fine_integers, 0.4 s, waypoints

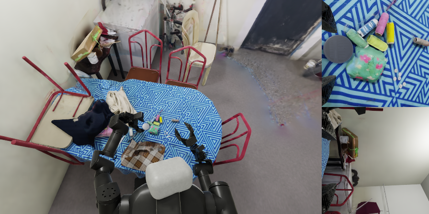R 469 -127 215, 83 50 25, 51 -86 0, 76. L 533 150 47, 2 -52 -86, -100 -4 0, 76. Camera 74 23 1254, 47 -1 -88, -3 -100 0
46923,-12685,21456,-16434,-4495,-21152,7624,53305,15027,4684,19603,-18728,5429,7583

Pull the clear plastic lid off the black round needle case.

47290,-11558,21309,-16047,-4581,-21223,7618,53731,14510,3077,19623,-18739,5419,7575
